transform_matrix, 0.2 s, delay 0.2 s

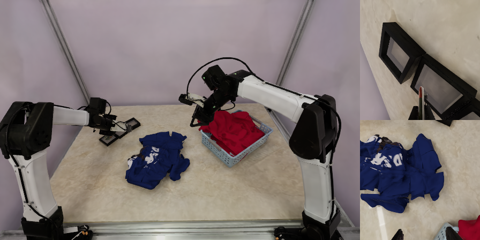R 370 -52 202, 14 58 -80, 97 -25 -1, 45. L 501 336 52, 62 -16 -77, -75 19 -64, 4. Camera -166 -3 662, 76 1 -65, 0 -100 -2
right matrix: 0.204 0.969 0.138 0.370 0.774 -0.246 0.583 -0.052 0.599 -0.012 -0.801 0.202; gripper: 0.045
left matrix: -0.253 -0.746 0.616 0.501 -0.968 0.193 -0.163 0.336 0.003 -0.637 -0.771 0.052; gripper: 0.004

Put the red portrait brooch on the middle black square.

right matrix: 0.207 0.969 0.135 0.370 0.775 -0.246 0.582 -0.052 0.597 -0.016 -0.802 0.201
left matrix: -0.260 -0.734 0.628 0.506 -0.966 0.198 -0.168 0.337 -0.001 -0.650 -0.760 0.042; gripper: 0.017
